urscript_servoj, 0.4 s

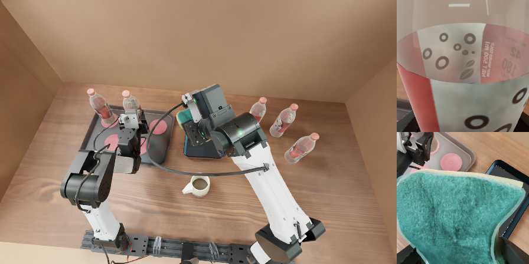R joints 37 101 124 -75 0 -1, 339 5 360, 49 37 -79, 60 -80 0, 56. L joints -1 113 41 68 -12 0, 495 279 154, 98 20 -7, 20 -98 0, 62. Camera 26 -20 895, 48 2 -88, 8 -100 2
servoj([0.6437, 1.7705, 2.1707, -1.3149, 0.0011, -0.0097]) # right
rq_move(110) # right
servoj([-0.0128, 1.9694, 0.7082, 1.1876, -0.2120, -0.0061]) # left
rq_move(93) # left

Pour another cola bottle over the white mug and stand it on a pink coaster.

servoj([0.6260, 1.7296, 2.1920, -1.2908, 0.0007, -0.0092]) # right
rq_move(178) # right
servoj([0.0258, 2.1356, 0.8558, 1.1447, -0.3474, -0.0285]) # left
rq_move(126) # left
